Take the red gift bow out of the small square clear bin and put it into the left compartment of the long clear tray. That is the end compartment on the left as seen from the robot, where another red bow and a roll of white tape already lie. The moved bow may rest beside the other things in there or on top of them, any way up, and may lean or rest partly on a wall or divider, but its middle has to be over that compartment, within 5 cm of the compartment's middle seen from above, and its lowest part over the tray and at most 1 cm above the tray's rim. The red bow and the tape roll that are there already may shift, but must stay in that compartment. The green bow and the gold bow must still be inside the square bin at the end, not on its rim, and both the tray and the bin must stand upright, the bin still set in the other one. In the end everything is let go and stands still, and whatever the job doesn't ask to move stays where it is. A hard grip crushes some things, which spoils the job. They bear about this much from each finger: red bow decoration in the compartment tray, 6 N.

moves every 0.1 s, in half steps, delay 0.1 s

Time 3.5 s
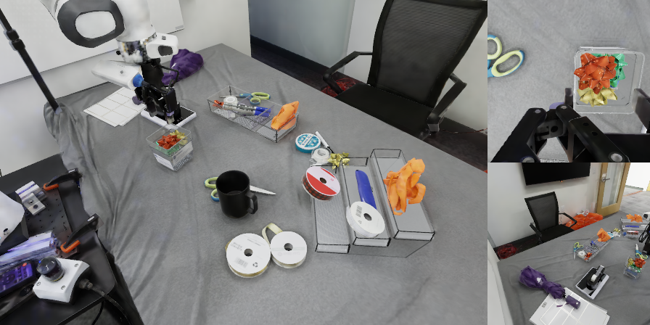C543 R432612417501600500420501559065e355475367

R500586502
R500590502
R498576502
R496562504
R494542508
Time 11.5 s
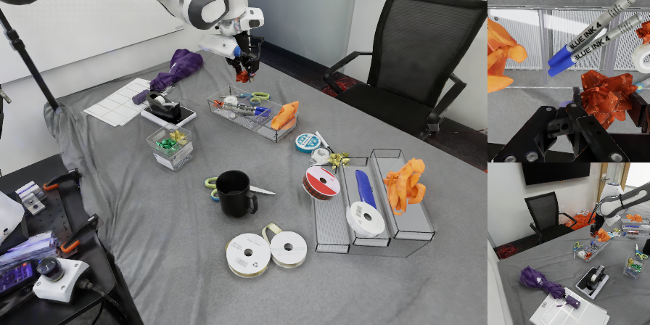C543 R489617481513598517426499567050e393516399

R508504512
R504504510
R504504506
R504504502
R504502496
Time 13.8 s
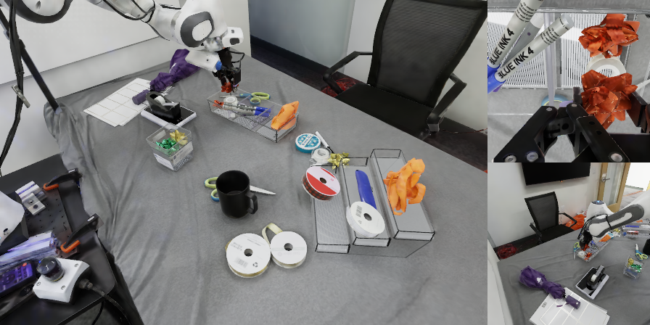C543 R473639498513598513426500568049e390528410

R514554508
R514538510
R514526508
R514512508
R512504508
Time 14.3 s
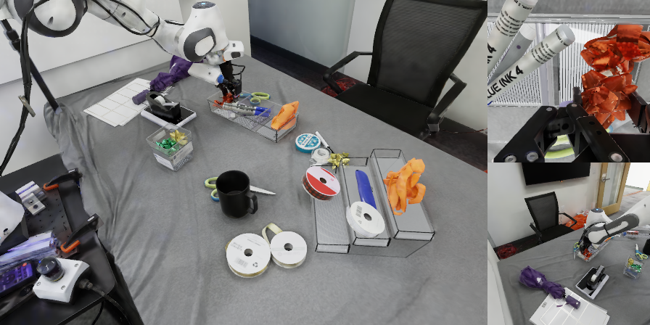C543 R473647499513598514426500567049e391533412

R512500506
R510500506
R510502504
R508504502
R506504500
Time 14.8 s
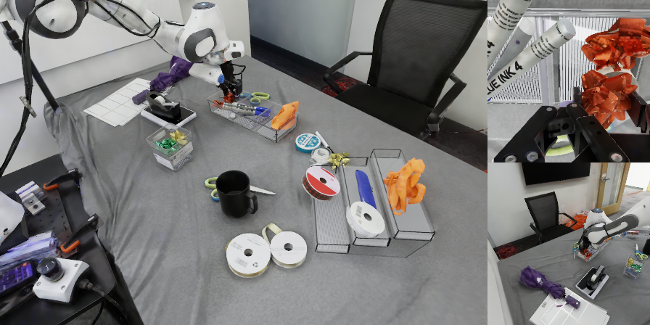C543 R474647500514598515426500568049e391534412

hold
hold
hold
hold
hold
R498500502500500500515
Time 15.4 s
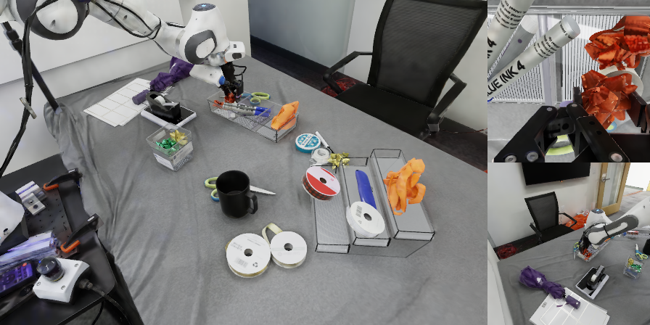C543 R475647499515598515426500568049e391535412

R498500502500500500515
R498500502500500500515
R498500502500500500510
hold
hold
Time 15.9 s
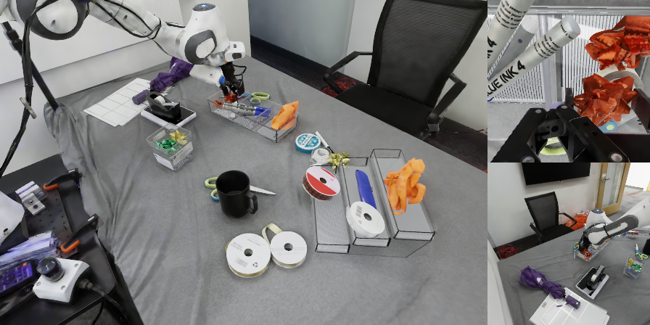C543 R475647499515598515426501568064e391534412

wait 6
R500486500
R500474500
R498446498
R494424496
R480394485
R465374471496500504500
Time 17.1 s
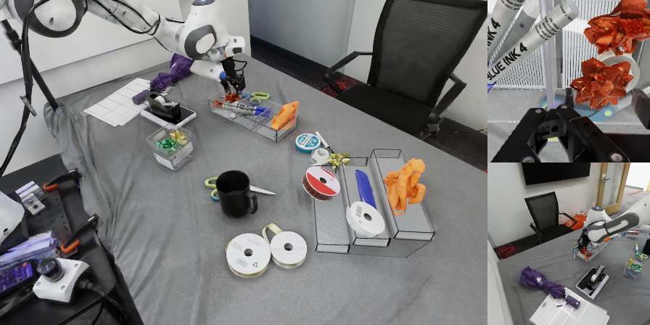C543 R477640502517597518426501568064e390530411

R446374454494500506500
R432382444494500508500
R432412442492500508500
R438438442492500508500
R450466450492502506500
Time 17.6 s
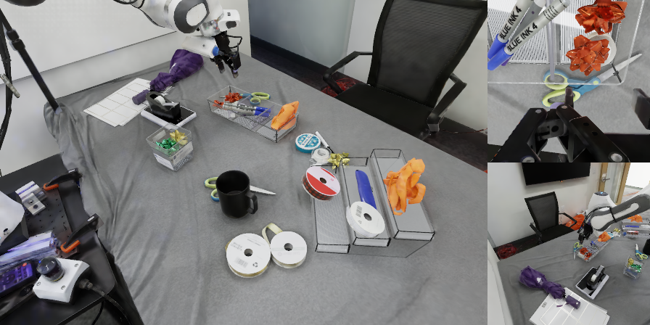C543 R472620500517597518426500567064e386517407

R459484457494502506500
R467494465494500506500
R475496469496500504500
R479494473
R481492475
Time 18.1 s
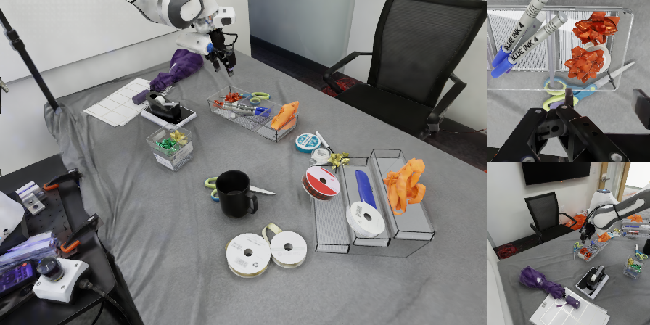C543 R469620497516597516426500568064e385512405

R483490477
R487494482
R490500486
R496504492
R502506498
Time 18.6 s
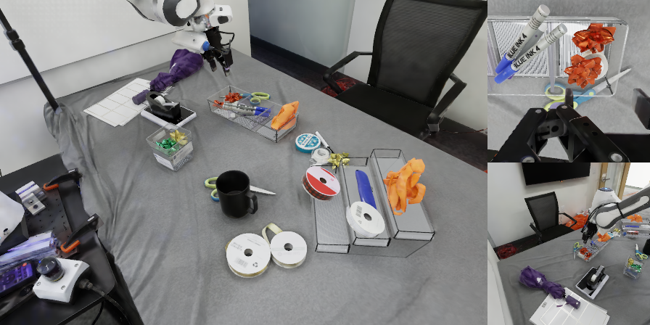C543 R467618494515598515426500568064e383509404

R504506502
R506504504
R506502506
R506502506
R506502506
R506502506
R506502506
R506502506
R506502506
R504502504
R504502504
R504502504
R504502504
hold
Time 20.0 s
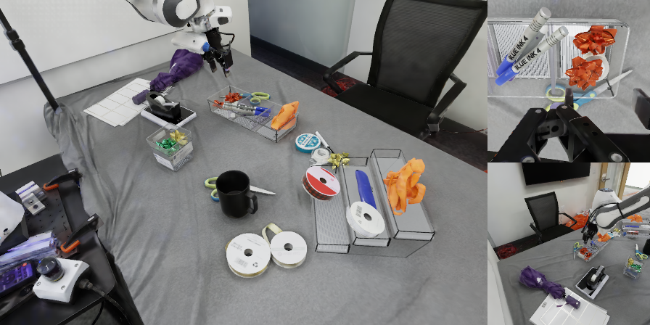C543 R467618494515598515426500568064e383509404

hold
hold
hold
hold
hold
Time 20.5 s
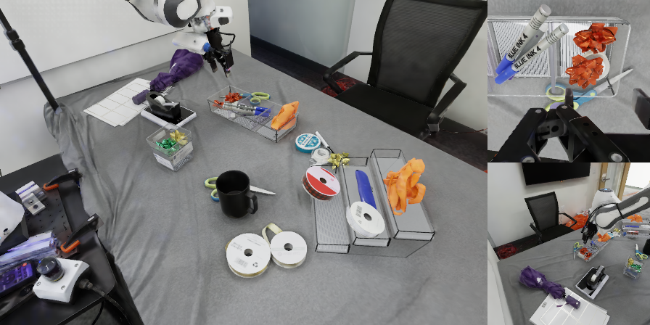C543 R468618495515598516426500568064e384509404

done
